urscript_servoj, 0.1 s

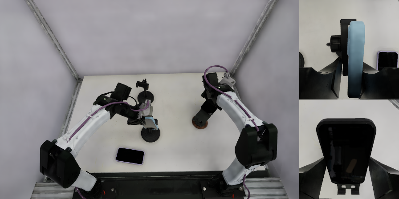R joints 8 100 82 -44 37 47, 414 -326 165, 48 -54 -69, -75 -66 0, 76. L joints -28 90 78 -49 45 61, 278 59 201, -3 -77 -64, -98 14 -11, 24. Camera -81 20 904, 57 2 -82, -1 -100 -2
servoj([0.1407, 1.7413, 1.4393, -0.7642, 0.6466, 0.8199]) # right
rq_move(44) # right
servoj([-0.4842, 1.5755, 1.3631, -0.8556, 0.7802, 1.0688]) # left
rq_move(188) # left

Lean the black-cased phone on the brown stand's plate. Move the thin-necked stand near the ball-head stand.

servoj([0.1433, 1.7413, 1.4453, -0.7659, 0.6471, 0.8154]) # right
rq_move(157) # right
servoj([-0.4844, 1.5921, 1.3676, -0.8553, 0.7792, 1.0740]) # left
rq_move(255) # left
